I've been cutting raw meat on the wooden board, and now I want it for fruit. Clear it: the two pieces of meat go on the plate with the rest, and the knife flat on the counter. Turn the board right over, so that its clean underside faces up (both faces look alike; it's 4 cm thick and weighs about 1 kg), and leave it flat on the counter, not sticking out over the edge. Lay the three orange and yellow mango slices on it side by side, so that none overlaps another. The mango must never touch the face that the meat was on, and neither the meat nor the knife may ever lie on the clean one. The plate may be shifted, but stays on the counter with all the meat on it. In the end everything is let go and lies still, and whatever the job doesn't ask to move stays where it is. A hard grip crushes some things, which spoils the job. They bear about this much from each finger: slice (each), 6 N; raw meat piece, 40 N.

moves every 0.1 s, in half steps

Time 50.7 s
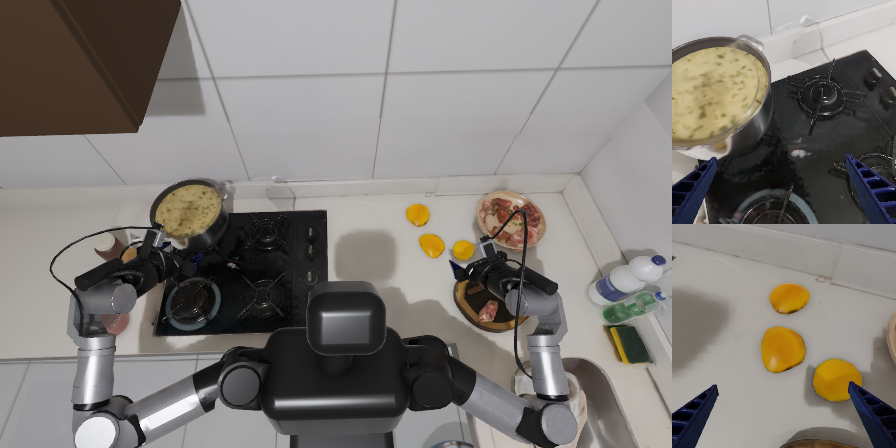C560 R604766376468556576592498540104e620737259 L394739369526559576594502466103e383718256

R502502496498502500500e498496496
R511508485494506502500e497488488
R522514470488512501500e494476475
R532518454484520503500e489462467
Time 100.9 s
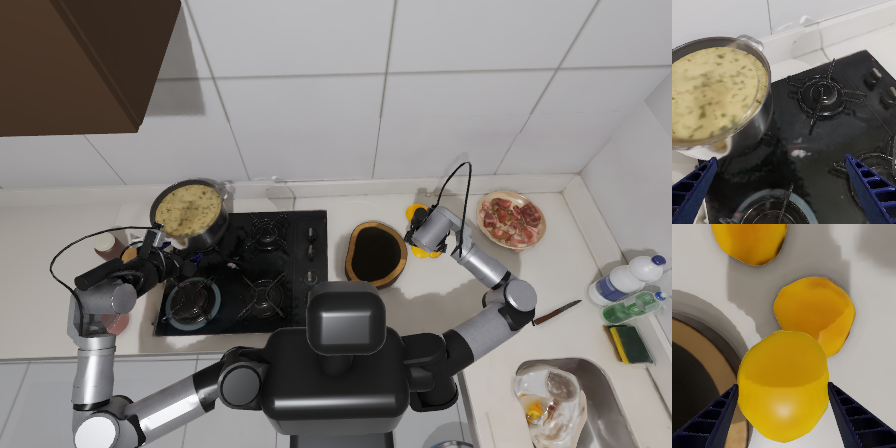C560 R574788393511593535596500471071e612730327 L394739369526559576594502466103e383718256

R377500484502476500500
R381502484502476500500
R419520490500482500500e467502534
R452536496500490500500e483498517
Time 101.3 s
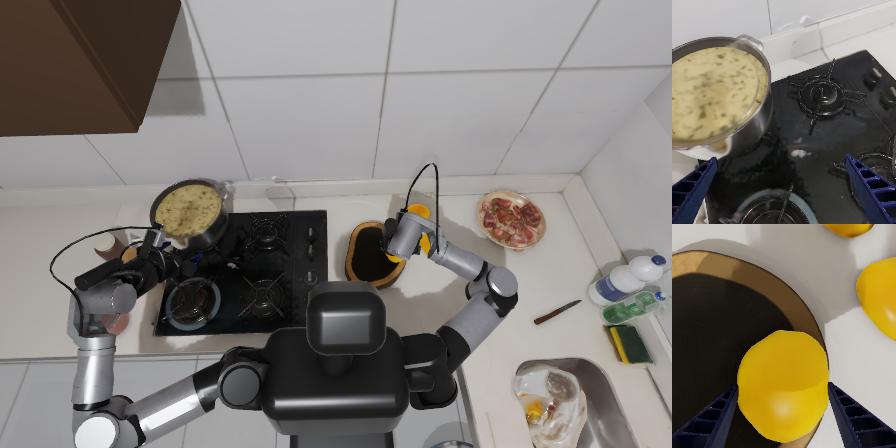C560 R554790390505593537599501484071e605733335 L394739369526559576594502466103e383718256

R486542497
R492540499
R498526500500500500514
R498512498500500500509
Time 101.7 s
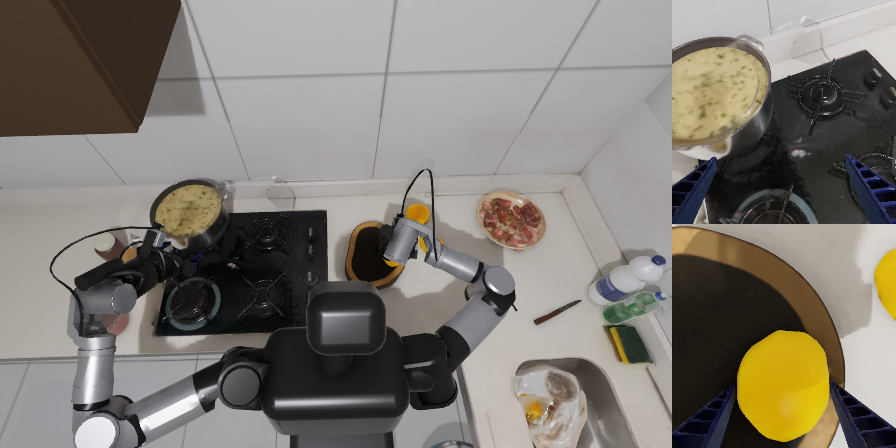C560 R553797390505593537599500485078e604734335 L394739369526559576594502466103e383718256

Re502488500
Re502488500
hold
hold
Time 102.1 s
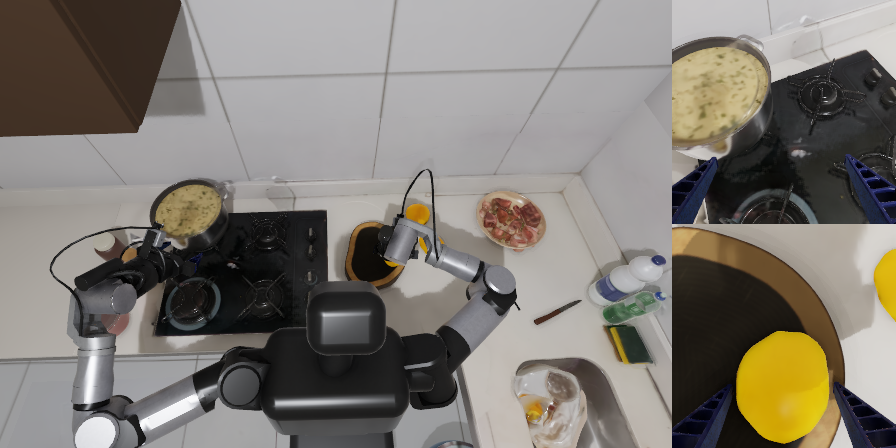C560 R553797390505593537599500485081e604733335 L394739369526559576594502466103e383718256

hold
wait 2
R500474500
R500446498
R513436519504502500500
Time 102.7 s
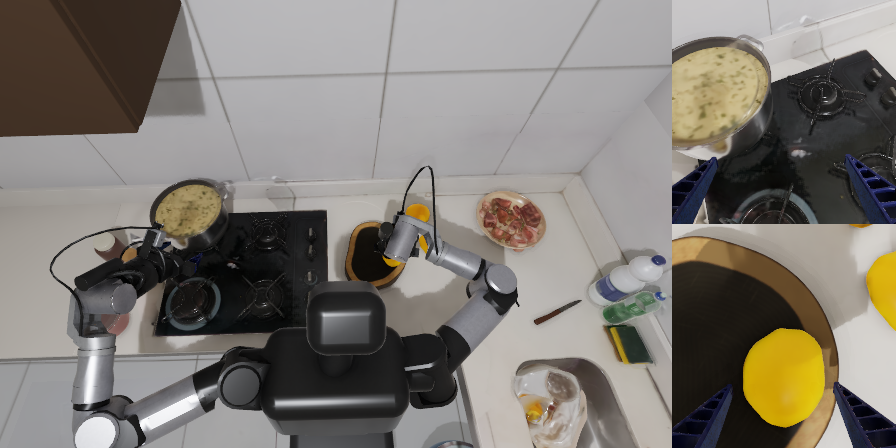C560 R553791390505593537599500485081e604730336 L394739369526559576594502466103e383718256

R523444538506502498500
R549478568508506499508
R561504591510510499508e502494498
R576522600510514497511e498504502
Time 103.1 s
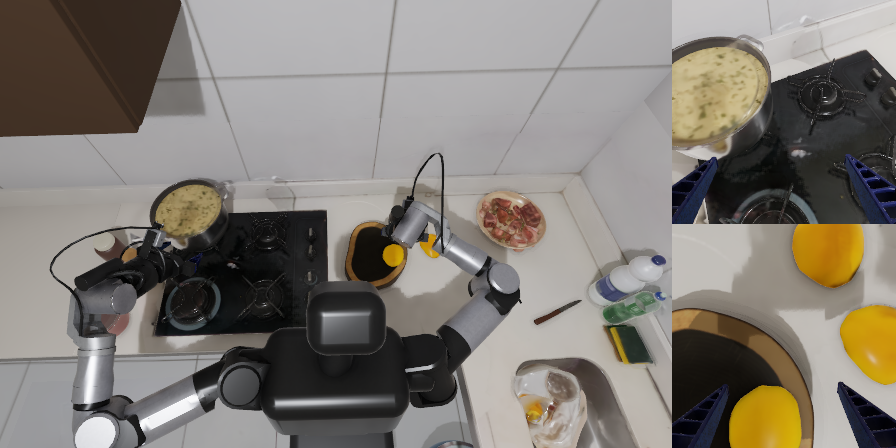C560 R562787405508590543598500482088e604728336 L394739369526559576594502466103e383718256

R574522600510510497506
R570524598508510499512
R571526596508512499509
R556520577508510499506
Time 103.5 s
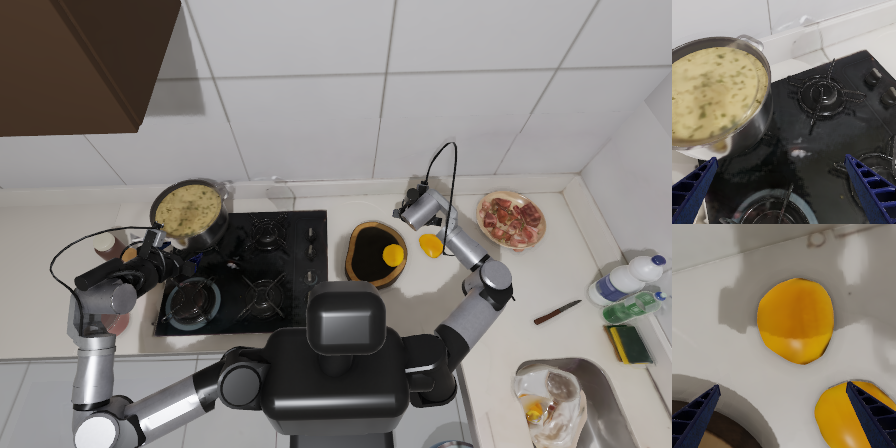C560 R576791424512587549597500476101e601731338 L394739369526559576594502466103e383718256

R544514556506508498500
R522506530
R509502509
hold
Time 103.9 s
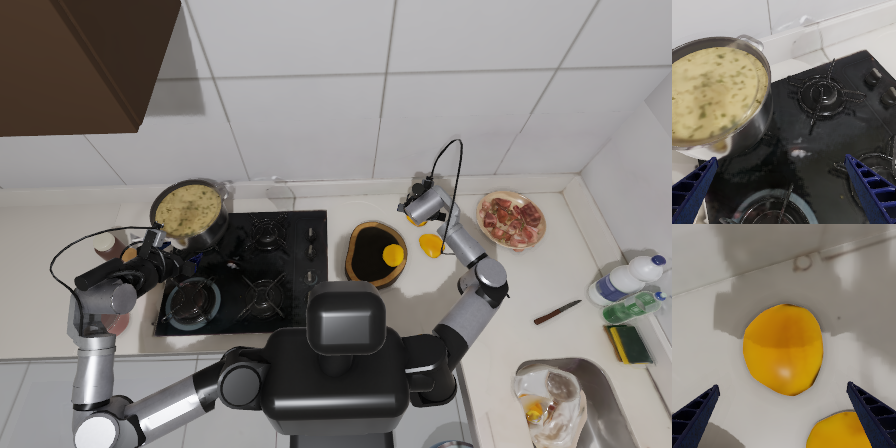C560 R580792430514586550596500474102e599732340 L394739369526559576594502466103e383718256

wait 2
R505522514
R508544527
R510556527
R512554527
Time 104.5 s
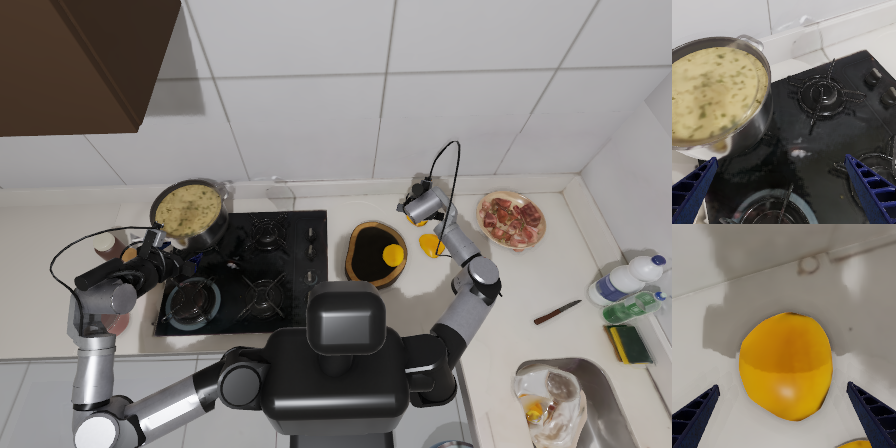C560 R581799434513585550597500474102e596735342 L394739369526559576594502466103e383718256

R512546523
R511538519
R507522511498500500495
R504508502498500500495
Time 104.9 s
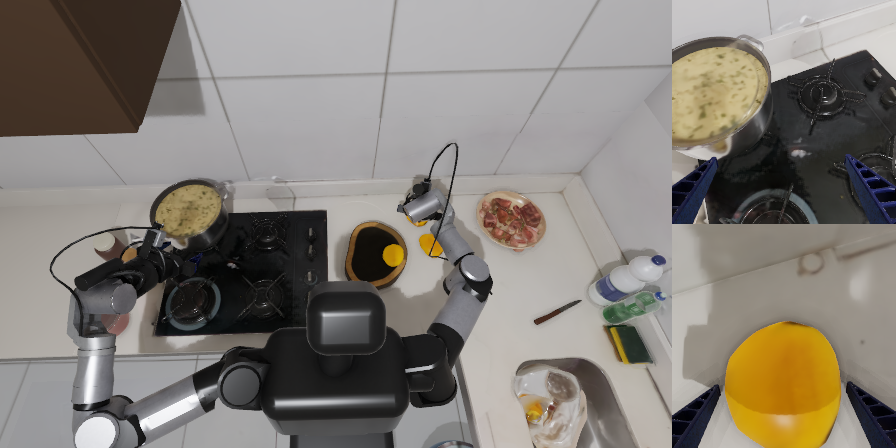C560 R582806438513586550597500474099e591738344 L394739369526559576594502466103e383718256

R500500500500500500495
R498500500500500500495
R500500500500500500495
R502500500500500500495
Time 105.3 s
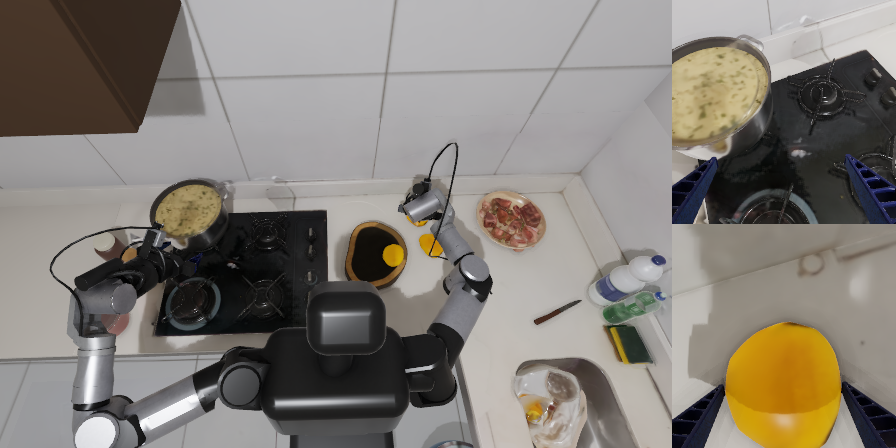C560 R582806438513586550597500474093e591738344 L394739369526559576594502466103e383718256

R500500500500500500495
R500500500500500500495
R500500500500500500495
R500500500500500500495
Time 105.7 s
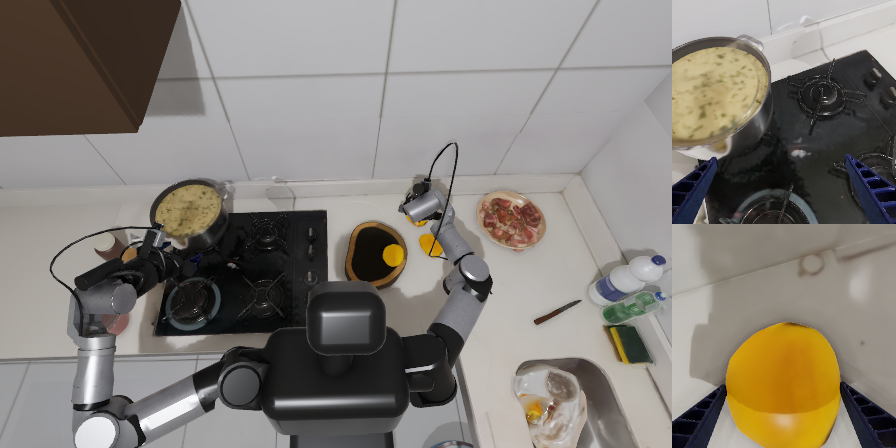C560 R582806438513586550597500474090e591738344 L394739369526559576594502466103e383718256

R500472500500500500495
R500442500500500500509
R488410497
R475400490502496502500
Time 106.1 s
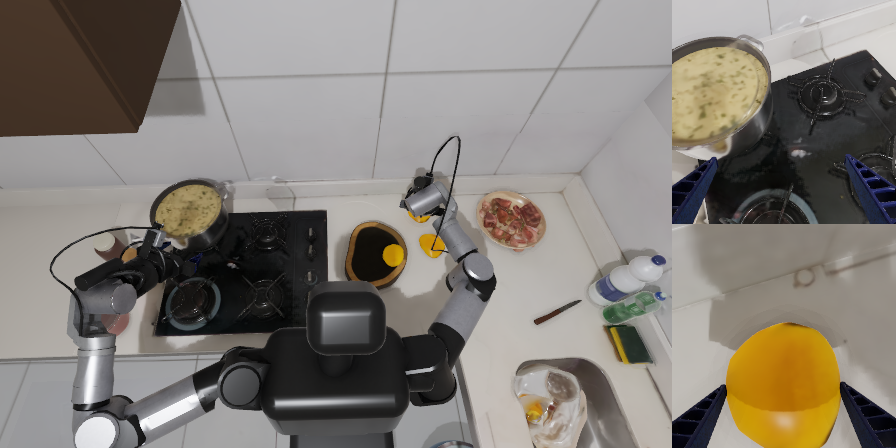C560 R582797437514586549596499474090e592734344 L394739369526559576594502466103e383718256

R438428469502488502500
R410460451502482500500
R387488435500478500500
R387496433502478500500
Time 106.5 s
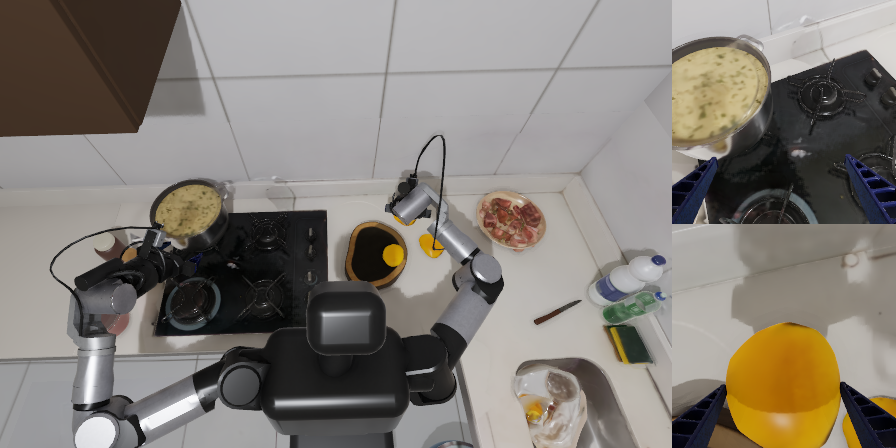C560 R563787426507586551599501485090e595731343 L394739369526559576594502466103e383718256

R389498431502478500500e496522500
R389498431500478498500e485526507
R385498433500478500500
R391498437502478500500
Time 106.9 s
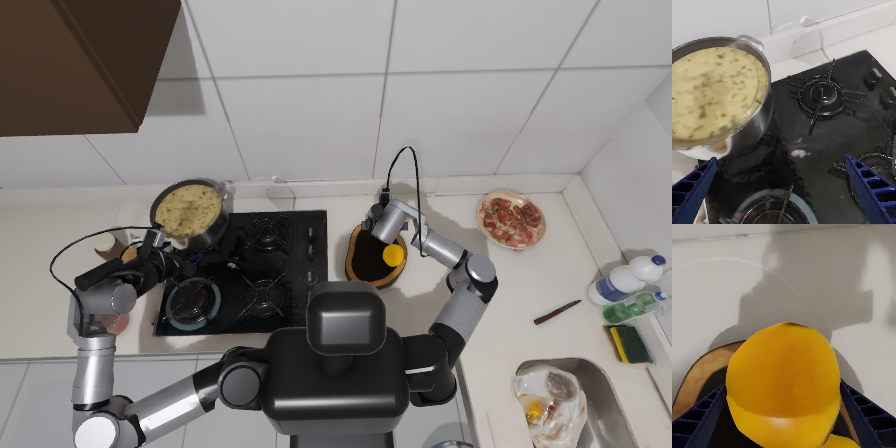C560 R541788412500586551600500499090e593734344 L394739369526559576594502466103e383718256

R425516456502484500500
R452536472500490500500
R483544489
R492542495
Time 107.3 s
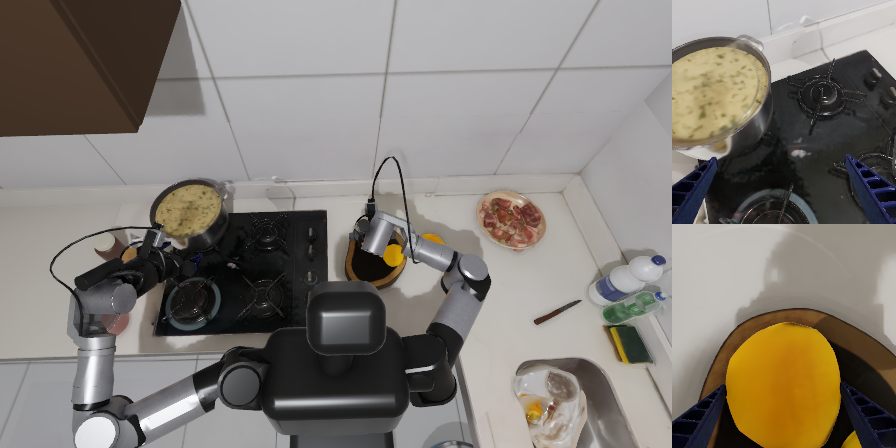C560 R533794407497586551600500505090e590738345 L394739369526559576594502466103e383718256

R500524500502500500514
R498510498500500500509
hold
hold
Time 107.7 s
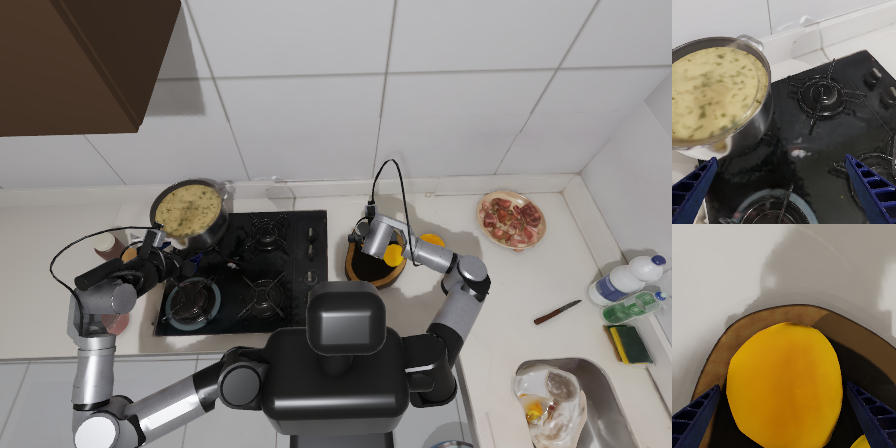C560 R533797407497586551600500505100e591739345 L394739369526559576594502466103e383718256

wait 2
R500474498
R500446496
R524434498502494500500
R547442494500490500500
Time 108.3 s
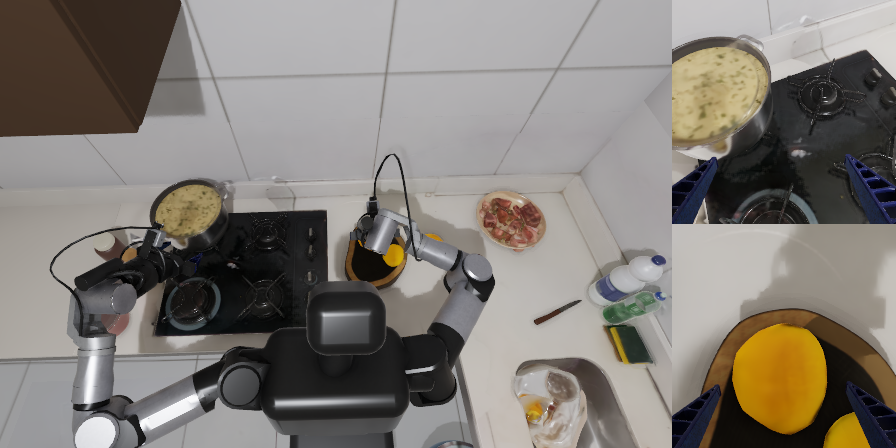C560 R536788406496586550600500508100e594735343 L394739369526559576594502466103e383718256

R587472491496486500500
R609500487492480499500
R630516486490482497500
R623514488492480499500
